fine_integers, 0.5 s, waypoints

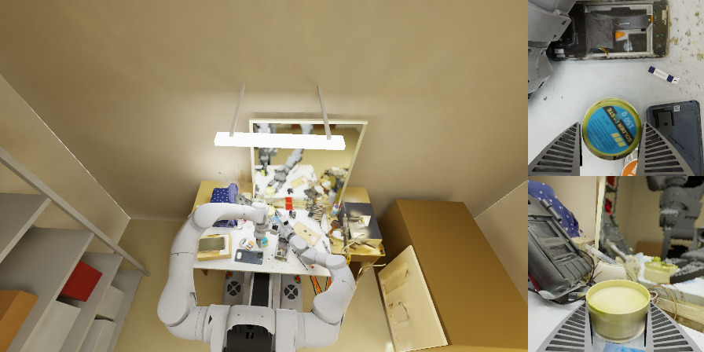R 698 -39 17, 80 54 -26, 56 -83 0, 68. L 490 4 45, 0 -1 -100, -98 21 -1, 73. Camera -96 -50 1313, 65 4 -76, 5 -100 -1
69847,-3855,1675,-21528,-6524,-16462,6819,48992,398,4471,19796,-24388,123,7334

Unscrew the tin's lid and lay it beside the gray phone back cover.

69875,-3856,1671,-21533,-6515,-16464,2734,48450,418,3238,19768,-24413,24,3265
